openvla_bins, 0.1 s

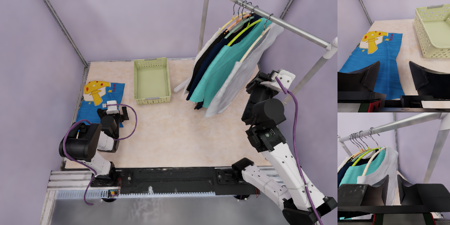R 334 -133 645, 43 -88 22, 90 42 -9, 28. L -294 -16 1015, -15 -78 61, 99 -10 12, 91. Camera 937, -3 -47 -88

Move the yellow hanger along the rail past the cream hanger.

121 118 116 129 132 127 78 128 128 128 128 128 128 254
